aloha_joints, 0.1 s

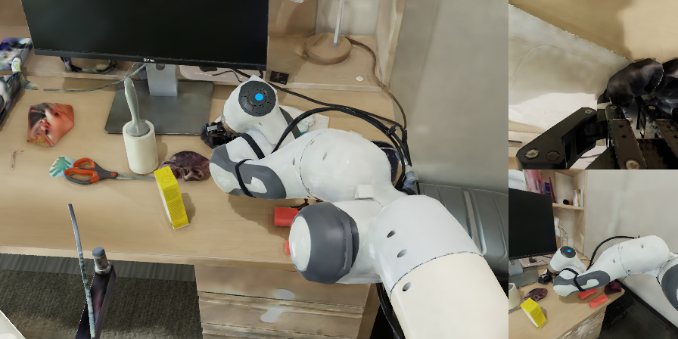R joints 5 87 13 -37 -30 163 20, 902 179 18, 63 9 -77, -14 99 1, 15. Camera -137 266 936, 70 -10 -71, -14 -99 0
[0.085, 1.524, 0.235, -0.649, -0.523, 2.846, 0.343, 0.17]

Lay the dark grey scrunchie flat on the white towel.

[0.083, 1.514, 0.228, -0.666, -0.528, 2.850, 0.349, 0.00]
